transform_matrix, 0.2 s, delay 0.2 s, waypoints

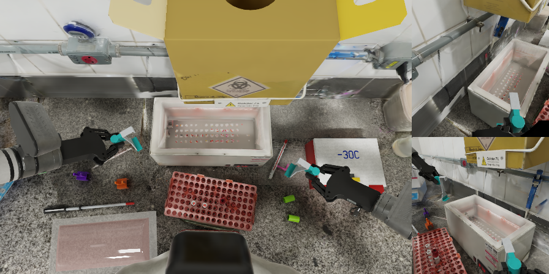R 248 -252 231, 53 68 -50, 79 -61 2, 19. L 313 219 259, 40 -58 -71, -83 -56 -2, 19. Camera 149 5 845, 29 0 -96, 1 -100 0
right matrix: 0.295 0.793 0.533 0.248 0.406 -0.609 0.681 -0.252 0.865 0.015 -0.502 0.231; gripper: 0.019
left matrix: 0.385 -0.829 0.405 0.313 -0.594 -0.559 -0.579 0.219 0.706 -0.017 -0.708 0.259; gripper: 0.019

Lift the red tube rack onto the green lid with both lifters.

right matrix: 0.345 0.651 0.676 0.295 0.316 -0.759 0.569 -0.282 0.884 0.017 -0.468 0.247; gripper: 0.000
left matrix: 0.479 -0.691 0.541 0.347 -0.498 -0.721 -0.481 0.221 0.723 -0.040 -0.690 0.276; gripper: 0.000
